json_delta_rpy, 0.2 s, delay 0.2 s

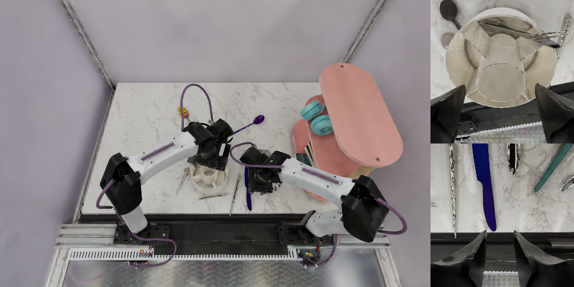R 152 -128 74, 20 4 -98, -4 -100 -5, 35. L 228 56 135, 24 -7 -97, -27 -96 0, 86. Camera -144 24 956, 50 1 -87, 0 -100 -1

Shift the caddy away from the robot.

{"right": {"position": {"x": -0.2, "y": 0.0, "z": -0.5}, "rotation": {"roll": -0.2, "pitch": 0.2, "yaw": 0.2}}, "left": {"position": {"x": -0.4, "y": 0.2, "z": -5.2}}}
